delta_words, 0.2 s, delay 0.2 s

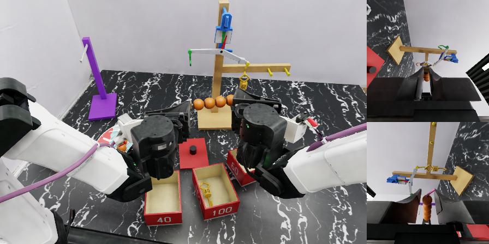R 139 362 469, 27 2 96, 10 99 -5, 38. L -7 369 448, 7 4 100, -8 -100 4, 15. Camera 552, -1 68 73, 100 2 0

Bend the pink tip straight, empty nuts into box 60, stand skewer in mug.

R right 1 up 2 away 1 tipaway 1 close 5 L right 0 tipaway 0 close 15
